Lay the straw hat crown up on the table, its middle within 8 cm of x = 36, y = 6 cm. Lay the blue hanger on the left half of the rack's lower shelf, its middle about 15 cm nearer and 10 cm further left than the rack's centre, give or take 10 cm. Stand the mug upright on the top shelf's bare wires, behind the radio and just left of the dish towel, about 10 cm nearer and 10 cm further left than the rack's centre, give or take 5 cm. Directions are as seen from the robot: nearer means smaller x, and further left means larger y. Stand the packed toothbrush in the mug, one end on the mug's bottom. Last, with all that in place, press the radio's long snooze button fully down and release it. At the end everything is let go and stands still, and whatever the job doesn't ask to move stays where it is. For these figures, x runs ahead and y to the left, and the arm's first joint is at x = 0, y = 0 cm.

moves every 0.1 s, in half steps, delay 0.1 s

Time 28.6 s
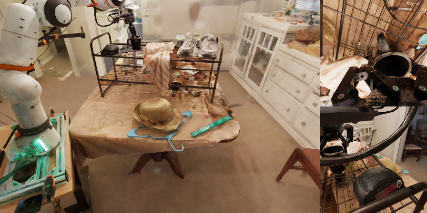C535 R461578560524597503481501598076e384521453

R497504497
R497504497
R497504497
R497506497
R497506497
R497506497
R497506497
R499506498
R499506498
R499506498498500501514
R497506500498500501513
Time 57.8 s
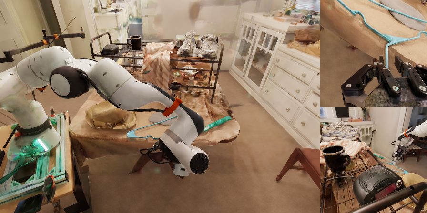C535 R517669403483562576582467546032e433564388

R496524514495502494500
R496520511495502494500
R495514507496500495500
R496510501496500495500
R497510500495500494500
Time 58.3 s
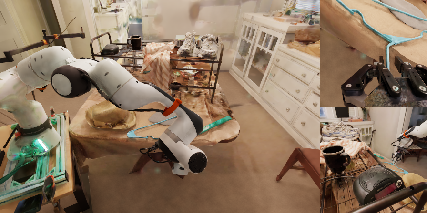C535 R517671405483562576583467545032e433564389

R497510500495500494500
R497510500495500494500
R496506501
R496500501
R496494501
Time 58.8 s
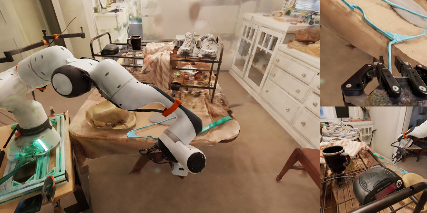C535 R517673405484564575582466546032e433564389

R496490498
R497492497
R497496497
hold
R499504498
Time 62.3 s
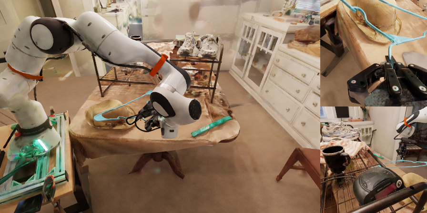C535 R482639416447564556558479579007e421532402

R426462531496494495493
R432466528496496495493
R435470526496496495493
R438472523497496497493
R445476516
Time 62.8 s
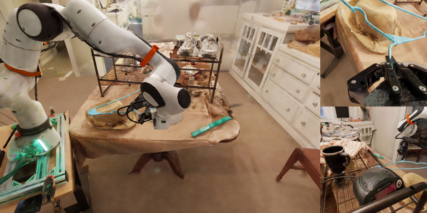C535 R474634423448566555556478580007e413523405

R451478514496498498493
R457480511
R458480513
R459480514496498498493
R461482513
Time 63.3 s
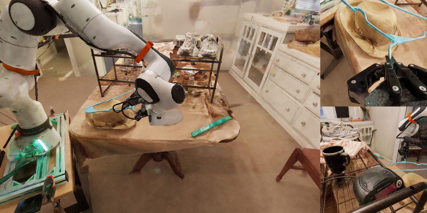C535 R471633425449566555556477580007e409519406

R462482512
R467484508
R470484505
R473486502
R474488501
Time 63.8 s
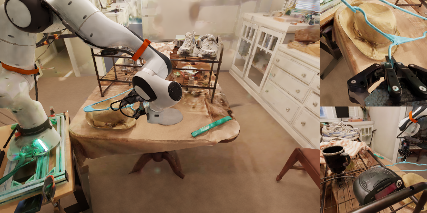C535 R469632427449567554555477580007e407517407

R477488501
R477488501
R479488500
R484490500
R490494501
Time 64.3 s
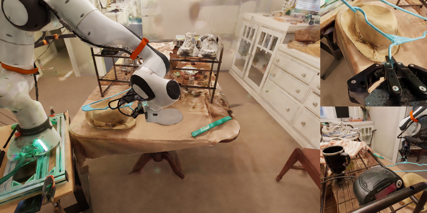C535 R467631427449567554555478580007e406516406

hold
hold
R503504497
R504504499
R504504499
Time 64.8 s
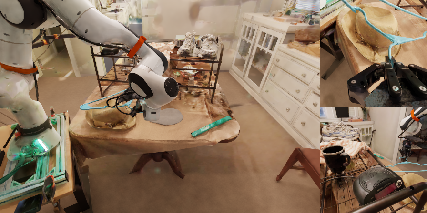C535 R465630427449568553555479581007e404515406

R504504499
R504504499
R504504499
R504504499
R504504499
R504504499
R504502499
R506500500
R506500500
R504498502
hold
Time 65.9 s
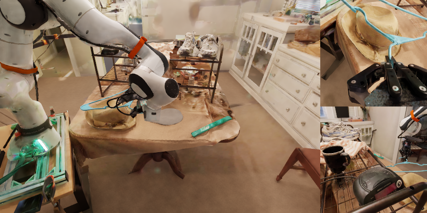C535 R466631427449568553555479581007e404515406

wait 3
R489496521500502497493
R479492540500504494493
R467488566499508490493
R457482588499512487493
R453476589499514487493
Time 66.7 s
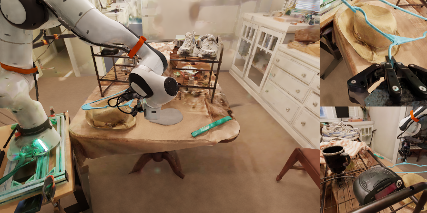C535 R465631433451569553555477580007e402514407

R451472593499518487493
R451472593499520487493
R455476585499520487493
R457478588498524489493
R460480591498528489493
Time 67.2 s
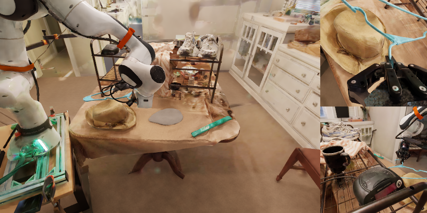C535 R461629448458572556559474577007e393508409

R465480584499528490493
R469482586499530493493
R474482589499534493493
R479484579498534494493
R479486582499540496493
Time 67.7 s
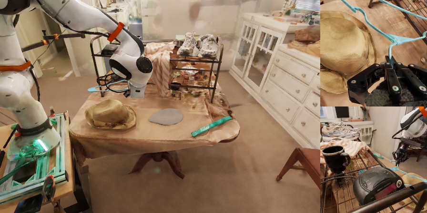C535 R459626466471574561569471567007e384504411

R480484584500544497493
R479486567502540499493
R473484566502542499493
R473482569503548500493
R473486551502540499493
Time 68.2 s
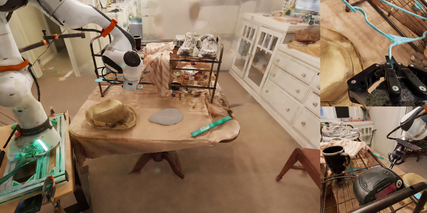C535 R460624484489573568583469547007e378502413

R465484554501538502493
R462484557503540500493
R467486550504538502493
R464490556501534502493
R464492559500530503493
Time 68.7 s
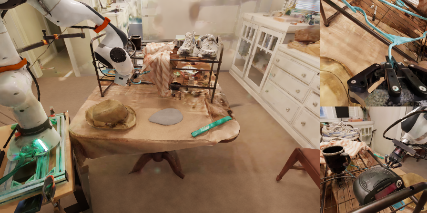C535 R457622497502571571590469529007e373501415

R468494555498524501493
R472500562497516500493
R480506568494508500493
R489510560494504500493
R496522559493500501493
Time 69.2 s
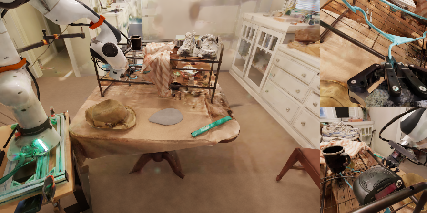C535 R451620511507571570593469522007e371501418

R501530552490496501493
R506534546490494501493
R508530530492496499493
R507532520492498499493
R506534510493498498493
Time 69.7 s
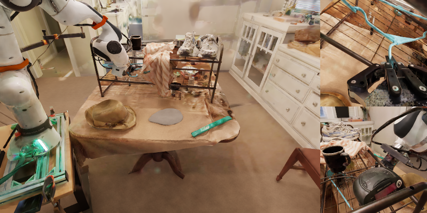C535 R450623521503572570592470527007e376503423

R504534507492500497493
R504532507492500497493
R503528503492498497493
R503528500493498495493
R503528495495500497493
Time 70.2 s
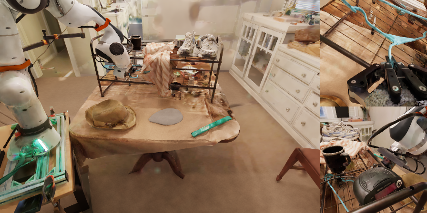C535 R450627524501573568591471529007e380505427

R503530492495502497493
R503526492495502497493
R503520492496502495493
R505514493496502495493
R503512492498502494515
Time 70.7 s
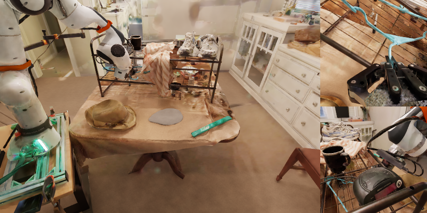C535 R450629524500574568591472529007e381506428

R503510492498502494515
R503510492496502495515
R501510492496502495507
R498508494
R496506495
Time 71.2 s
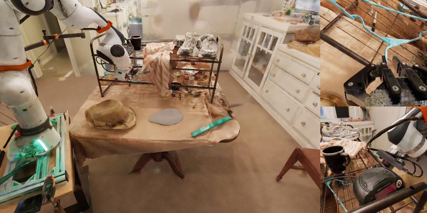C535 R451630524502574567591471529022e381506428

R498504494
R499502493
R499500493
R499498496
hold
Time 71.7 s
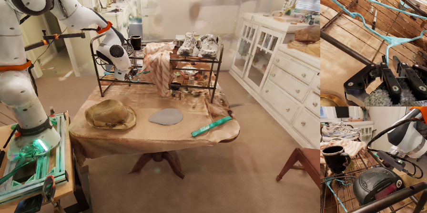C535 R451631523503575566591470529022e381506428

R497496500
R497496500
R497496500
R499496498
R499496498
R499496498
R499496498
R497496500
R495480483
R495464467499498498500
R485456441495494486500
R477454422489488475500
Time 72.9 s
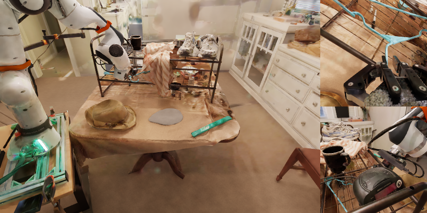C535 R451629520505575566590468529022e378505426

R475466432490488477500
R485478425485484471500
R497490420481480463500
R518504412477476459500
R534512409477474459500
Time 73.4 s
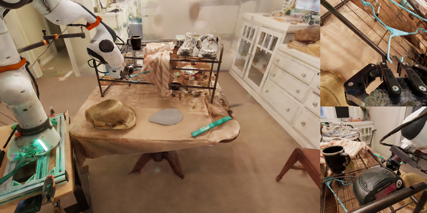C535 R449624509512577562581456538022e370501420

R536510429482478468500
R550514432483480472500
R561514433483480472500
R562516437482480473500
R571520435482480473500
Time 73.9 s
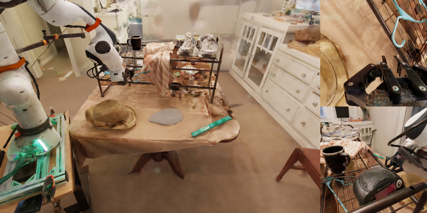C535 R457626494521580556564445554022e369500417

R575524437480478475500
R575528442482480479500
R583532446482480479500
R591534449482480479500
R591532455483482480500
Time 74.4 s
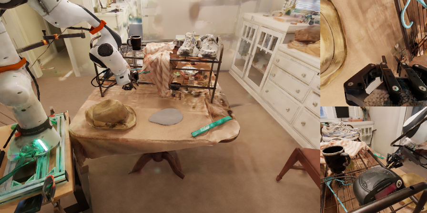C535 R467628483526581552550443565022e373501417

R595534454482482479540
R598536451480480480540
R594534455481482482540
R598536454481482482533
R601536454481480482524
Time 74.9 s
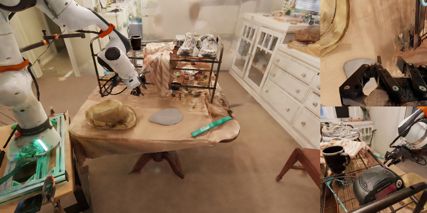C535 R480631473531582547536444574050e380503418

R595534457481482482516
R599536455481480482507
R601536454481480482500
R595536457481482482500
R599536455481480482500
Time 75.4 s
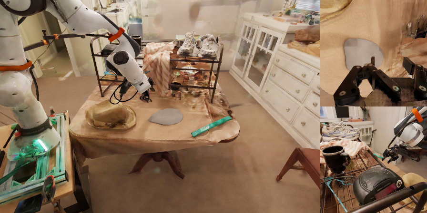C535 R492634466535583544523447582066e387506419

R602538453480480483500
R598536457481482485500
R601538454480480483500
R604538454480480483500
R598538457480480483500
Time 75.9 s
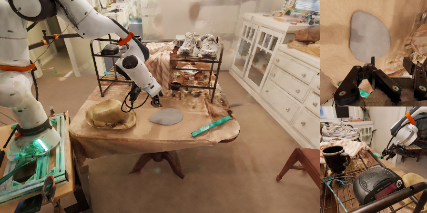C535 R507637456539583539508454589066e396511420

R601538454480480483500
R605540453480480483500
R599538455480482483500
R602538456480480483500
R605540453477480483500
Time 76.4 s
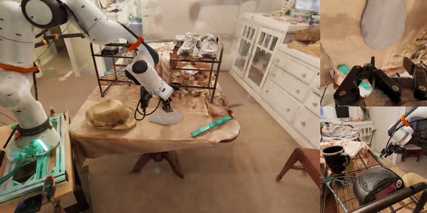C535 R520640448543583536494463593066e404517420

R599538455478482484500
R604538454478480484500
R605540453477480483500
R601538454480482483500
R602540453477480483500
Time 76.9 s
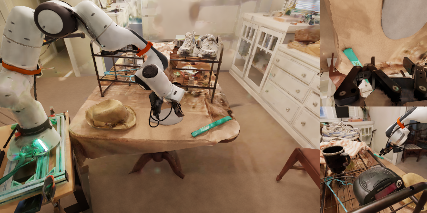C535 R534643440547583531480475595066e412524420

R607540452477480483500
R602538456477482483500
R596538458478484484500
R587538463481484485500
R580534467484486488500
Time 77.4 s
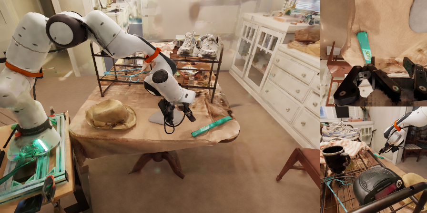C535 R546646433550582528470487594066e419531419

R570532471485488489500
R560528477488492492500
R552526481491492492500
R546524483491492492500
R542524481491492492500
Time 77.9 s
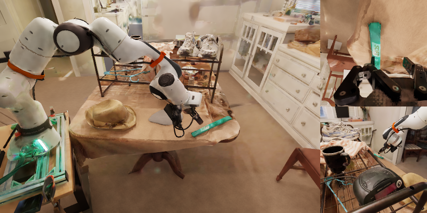C535 R555648429553581525464494593066e423538418

R541524483492494494500
R539524481492494494500
R539524484492494494500
R533524487493496495500
R528522489495496497500
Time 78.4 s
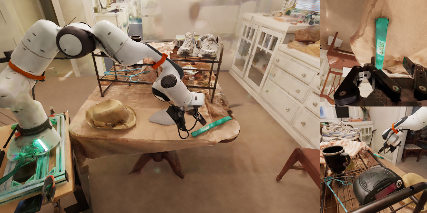C535 R558648428554580525462498592066e425540417

R523522490495498497500
R522520491
R520520490
R520520490
R519518491
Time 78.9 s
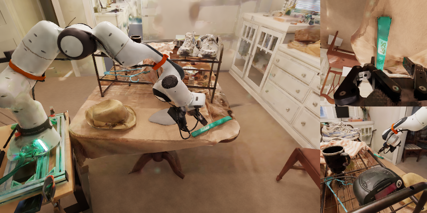C535 R559649427554580524461499592066e425541417

R514514495
R508506501
R504500505
R501494504
R497494503
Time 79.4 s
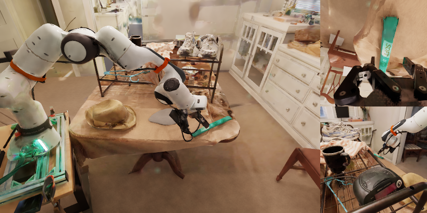C535 R561652426555580523460501592066e427545417

R496496501
R494498500
R494498500
R494498500
R494498500
R494498500
R494498500
R505510506501498502500
R518522511501496502500
R527536516
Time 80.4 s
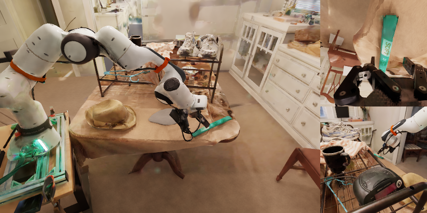C535 R562651427555580523461501592066e428546417

R537550518501494502500
R543556518
R544556520
R537544515
R536538514
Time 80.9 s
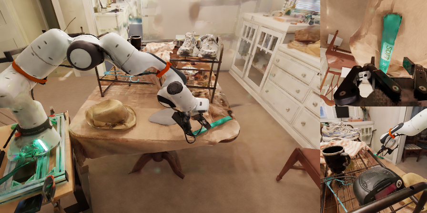C535 R565658428555580523460501591066e430551417

R533532513
R529528512
R526526512
R525526510
R525526510
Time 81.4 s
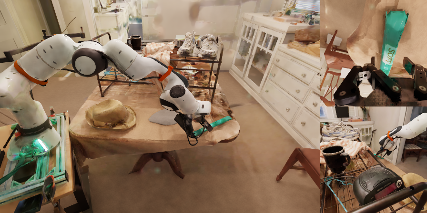C535 R568662430555580524460501592066e432558418

R522526510
R522526510
R518522508
R517516507
R512512505
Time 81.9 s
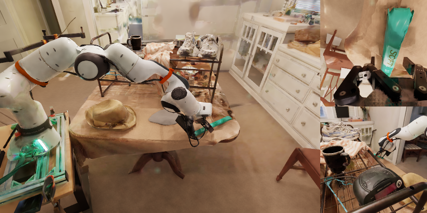C535 R570664431555580524460500592066e433562418

R511510506
R508510506
R508512506
R507510505
R505508503
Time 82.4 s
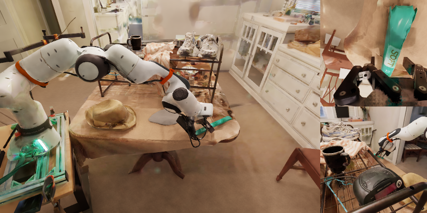C535 R571665431554580525459500591066e433563418

R504504505
R501502504
hold
hold
hold
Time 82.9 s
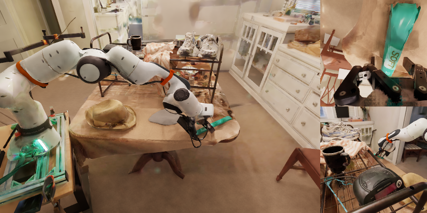C535 R572666432554580525458500591066e434565418

R497498497
hold
hold
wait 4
R499498498500502500460
R499498498500502500460
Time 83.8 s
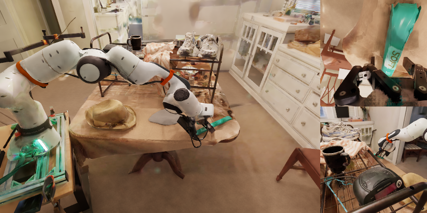C535 R572666431554580525458500591065e434565419

R499498498500500500460
R499498498500500500460
R499498498500500500460
R499498498500500500464
R499498498500500500468
